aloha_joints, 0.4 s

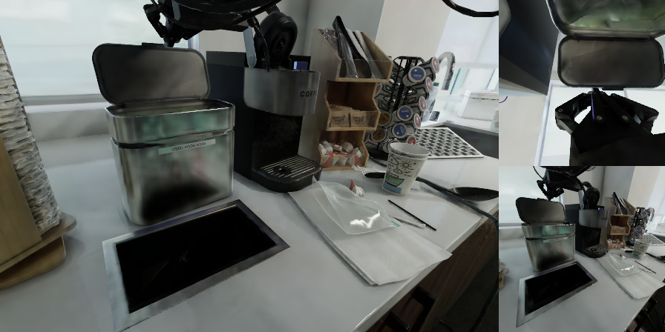R joints 15 41 9 -59 -29 146 31, 875 289 332, 75 7 -66, -8 100 1, 1. Camera 284 482 320, 73 -53 -42, -57 -82 5
[0.256, 0.723, 0.152, -1.026, -0.512, 2.545, 0.549, 0.01]

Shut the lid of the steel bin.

[0.247, 0.406, 0.124, -1.516, -0.591, 2.679, 0.688, 0.00]
